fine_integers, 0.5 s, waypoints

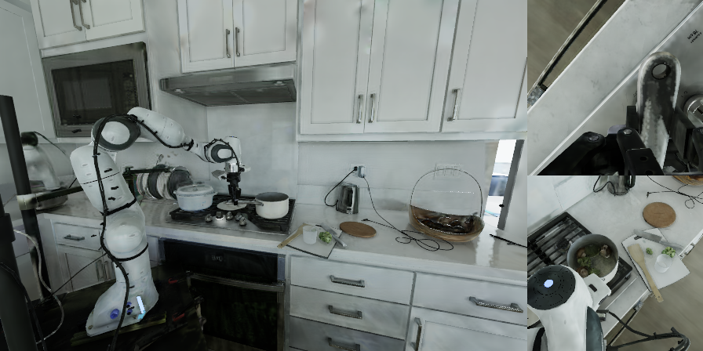R 467 77 162, 1 1 -100, 9 100 1, 26. Camera 55 -817 473, 55 82 -17, 83 -56 0
46743,7650,16210,1460,31334,103,2599

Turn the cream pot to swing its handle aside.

48754,-3760,16026,-6176,30736,44,43
